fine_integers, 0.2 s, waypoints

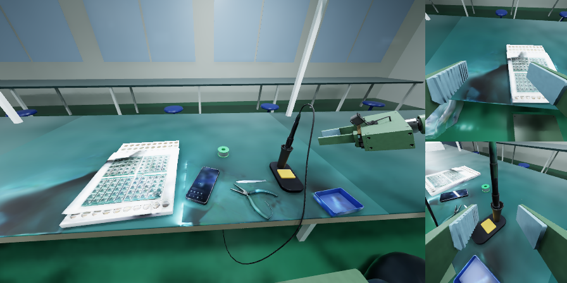R 468 -411 173, 64 58 -51, 67 -74 0, 55. L 416 469 266, 78 1 -63, 1 -100 0, 86. Base. Head -6 30. Camera 129 -7 387, 85 -11 -52, -12 -99 0
46754,-41149,17311,-22893,-8882,-13112,5531,41588,46886,26616,-28321,-145,-13550,8578,0,0,0,-1011,5233

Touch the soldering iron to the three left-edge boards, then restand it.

done
